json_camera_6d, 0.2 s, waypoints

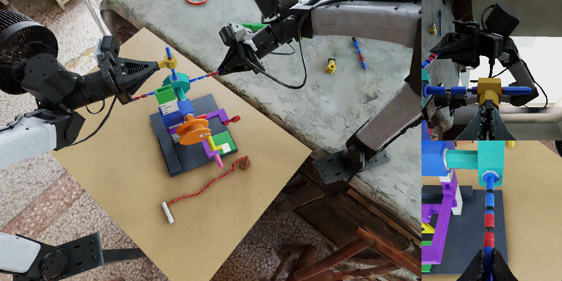R 30 -174 653, -80 46 37, -35 -87 33, 7. L -125 -154 549, 93 -36 8, -5 -35 -93, 5. Camera 709, -2 -37 -93
{"right": {"position": [0.030, -0.174, 0.653], "rotation": [-0.480, -0.138, -0.866, -0.351, -0.875, 0.334], "gripper": 0.007}, "left": {"position": [-0.125, -0.154, 0.549], "rotation": [-0.365, -0.865, 0.345, -0.053, -0.351, -0.935], "gripper": 0.005}}

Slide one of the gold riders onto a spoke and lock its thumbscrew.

{"right": {"position": [0.030, -0.174, 0.653], "rotation": [-0.479, -0.138, -0.867, -0.350, -0.875, 0.334], "gripper": 0.005}, "left": {"position": [-0.125, -0.155, 0.550], "rotation": [-0.361, -0.867, 0.344, -0.054, -0.348, -0.936], "gripper": 0.000}}
